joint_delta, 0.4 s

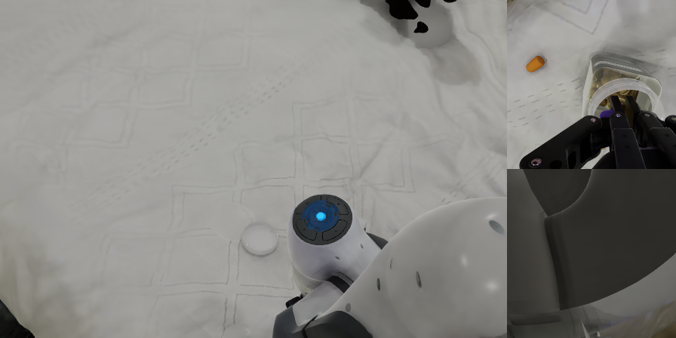R joints 9 31 -18 -129 -4 161 14, 535 -113 92, 3 -18 -98, 28 94 -17, 9. Camera 268 243 1011, 49 -37 -79, -61 -80 0

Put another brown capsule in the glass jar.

R500500500500501500496494
